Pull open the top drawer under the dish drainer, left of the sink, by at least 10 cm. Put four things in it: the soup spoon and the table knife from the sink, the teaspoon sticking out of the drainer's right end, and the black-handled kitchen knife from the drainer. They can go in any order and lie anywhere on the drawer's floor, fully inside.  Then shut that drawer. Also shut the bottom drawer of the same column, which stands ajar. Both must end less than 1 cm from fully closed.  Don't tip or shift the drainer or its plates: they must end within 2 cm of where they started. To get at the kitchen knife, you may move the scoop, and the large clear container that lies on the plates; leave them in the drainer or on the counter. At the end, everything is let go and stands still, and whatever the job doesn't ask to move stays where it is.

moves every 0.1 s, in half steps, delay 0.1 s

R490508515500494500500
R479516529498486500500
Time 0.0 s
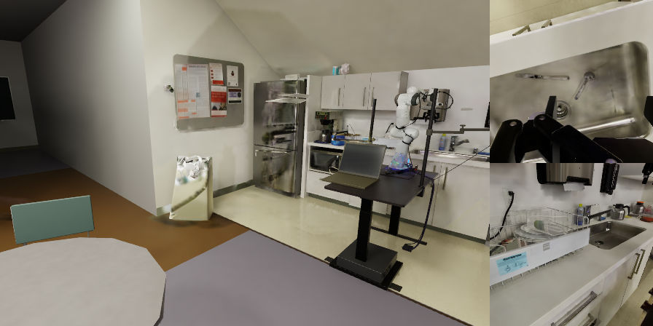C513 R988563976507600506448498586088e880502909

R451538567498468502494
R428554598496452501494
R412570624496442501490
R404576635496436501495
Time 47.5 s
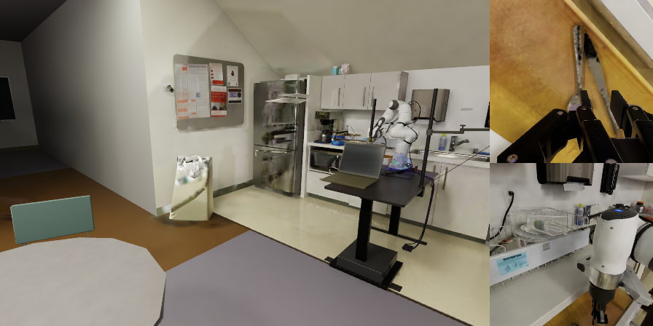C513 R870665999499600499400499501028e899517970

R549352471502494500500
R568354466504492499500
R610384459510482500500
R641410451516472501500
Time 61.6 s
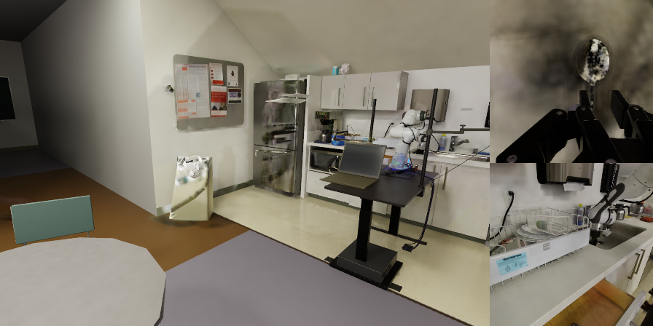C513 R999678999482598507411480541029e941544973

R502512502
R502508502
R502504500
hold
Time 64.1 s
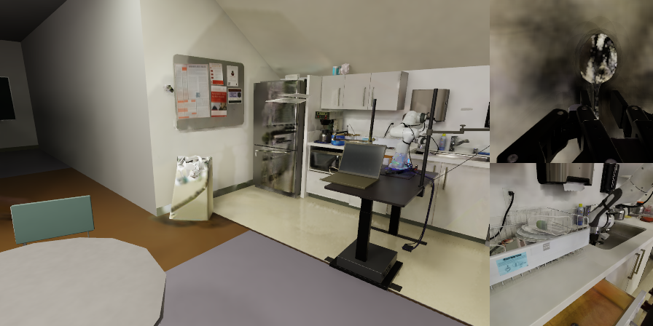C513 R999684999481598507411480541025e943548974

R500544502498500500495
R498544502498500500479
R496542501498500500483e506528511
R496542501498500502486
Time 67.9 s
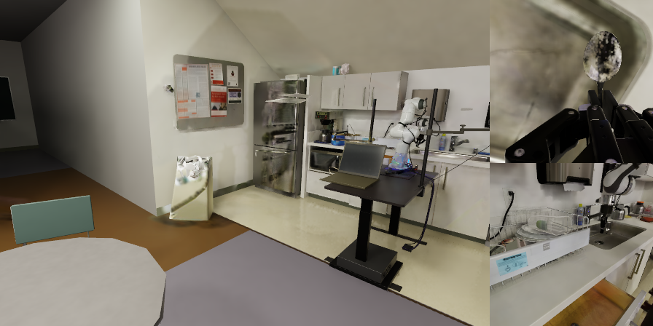C513 R990633999487599503405486528011e920512952

R292474447501456484490
R297476452501458484490
R302478461501460484490
R306486473502464486490
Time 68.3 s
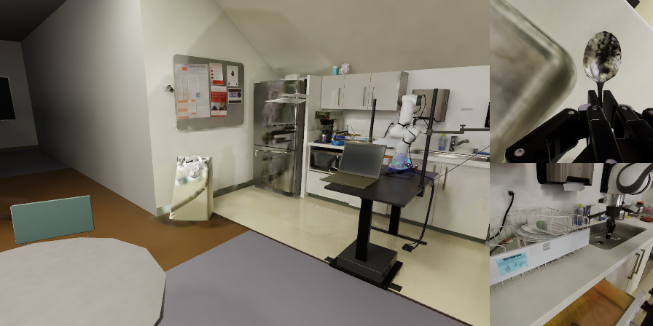C513 R960630999493600499400493505011e904504940

R308492486504468486490
R314500499504474490490
R320506510503478494490
R326514523503482496490
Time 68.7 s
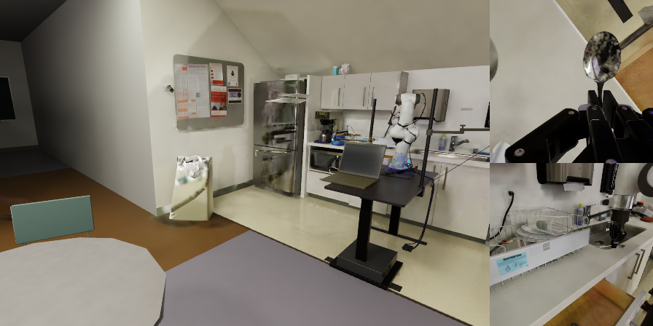C513 R930629999498600498401498487011e893501931

R332520536504482499490
R333526546504484501490
R334532553502484502490
R344554554502486502490
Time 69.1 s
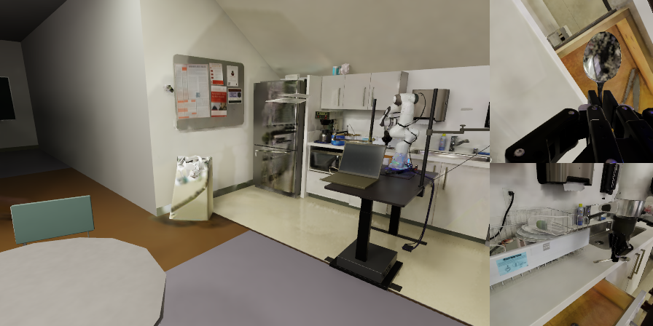C513 R904631999501600499403501476011e889501932

R357572558499486504490
R395600552499492504490
R424622545
R456642536
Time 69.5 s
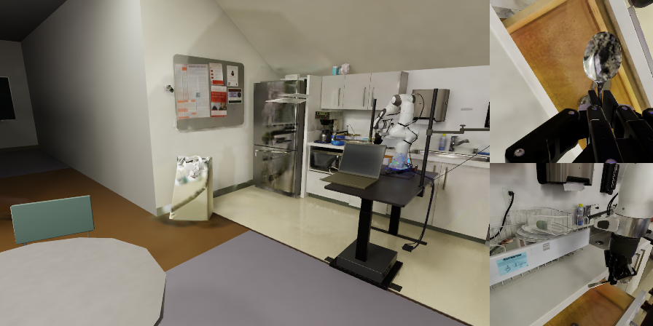C513 R883640999501600500405501469011e889503942

R473652528
R486648524497506504490
R492642523498512502490
R500628524498524502490
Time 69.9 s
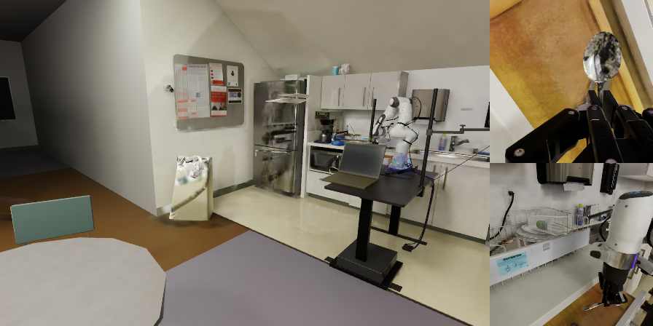C513 R879661999500600500405500469011e894510960

R506618527500534500490
R510606528500538500490
R514596527500536498490
R512580524500530498490
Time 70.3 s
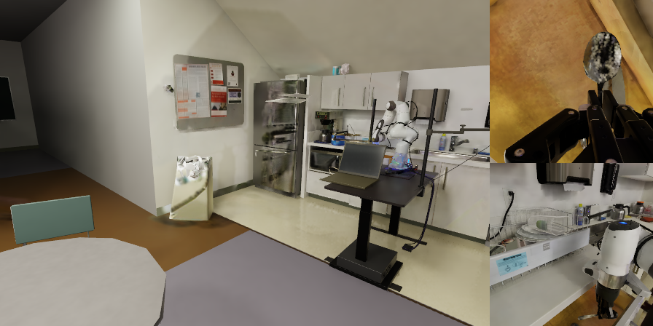C513 R879677999499600499401498485011e895520974

R513568520500526498490
R510548516500518498490
R508536513500510498490
R506520511501506496490
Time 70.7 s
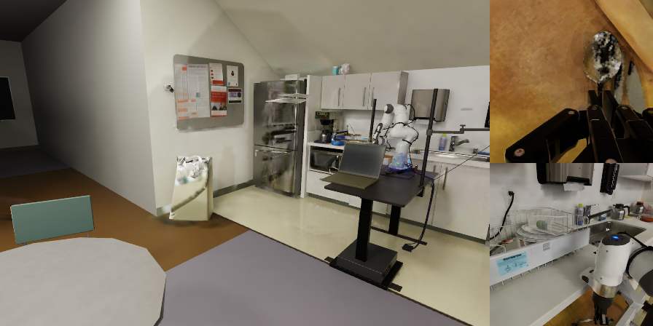C513 R880686999498600499400498496011e894527981

R505512509
R505506507
R505504505e497504504
R508504503
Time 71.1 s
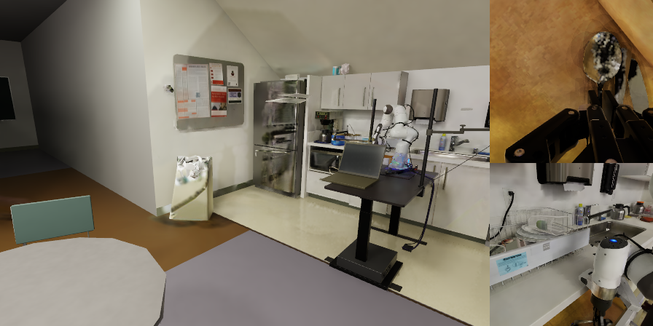C513 R879688999499600499400499497011e893528983

R510504502
R510506502
R506504501
hold
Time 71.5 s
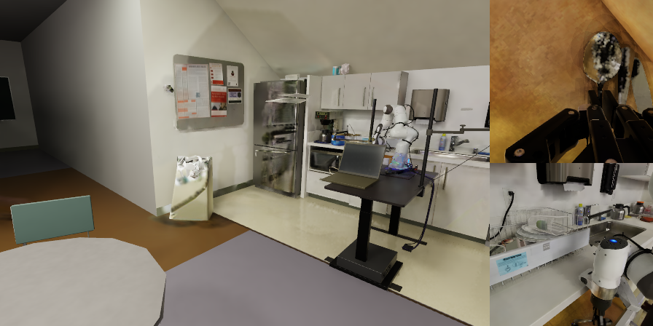C513 R881688999500600499400500498011e893528983

hold
hold
hold
hold
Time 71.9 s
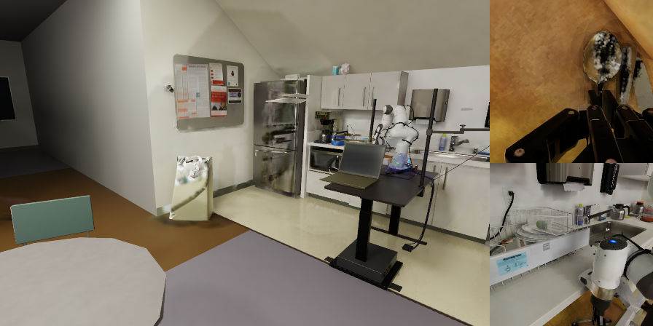C513 R880689999500600499400500498011e893529983

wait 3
R500498500500500500514
R500498500500500500514
R500498500500500500514
R500498500500500500506
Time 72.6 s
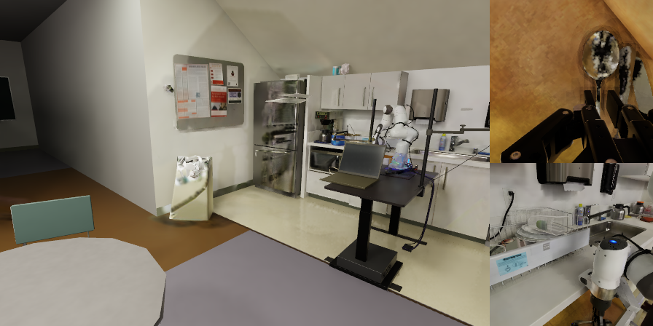C513 R880689999500600499400500498023e893528983

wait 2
R499480496
R495462493
R490432488
R485408477
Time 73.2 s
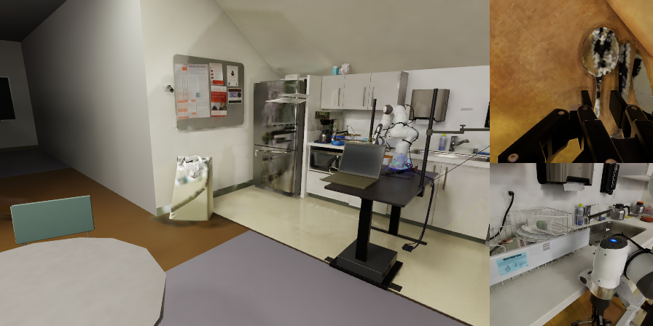C513 R880687999500600500400500498026e893527982

R485390465
R488382458
R498372451
R506366448
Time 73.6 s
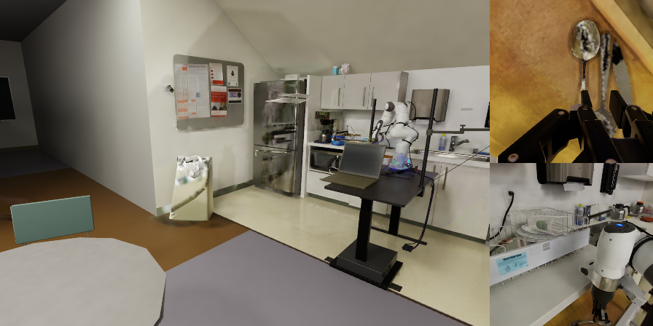C513 R877674999501600501400501498026e892519974

R517354446
R527342446
R540336454
R549336459498498502500
